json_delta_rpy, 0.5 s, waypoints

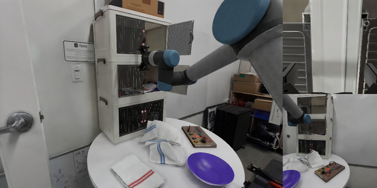R 867 22 553, 100 1 0, 0 0 -100, 85. Camera 130 501 538, 80 -55 -23, -57 -82 1

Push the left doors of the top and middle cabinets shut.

{"arm": {"position": {"x": 7.2, "y": -0.5, "z": -4.8}, "rotation": {"roll": 0.0, "pitch": 0.3, "yaw": -0.4}, "grip": 1.00}}
